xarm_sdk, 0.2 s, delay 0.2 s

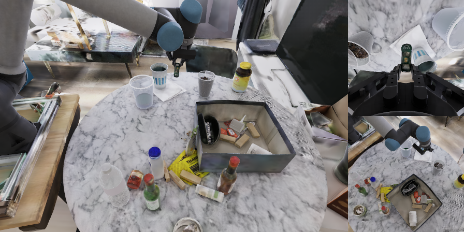R 658 285 201, -8 45 -89, -99 9 13, 24. Camera 516 -519 623, 11 72 -69, 99 -15 0
arm.set_servo_cartesian([657.9, 284.8, 200.8, 171.9, 25.8, -98.5])
arm.set_gripper_position(244)

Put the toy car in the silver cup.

arm.set_servo_cartesian([574.1, 394.6, 211.8, 179.9, 37.2, -79.8])
arm.set_gripper_position(143)
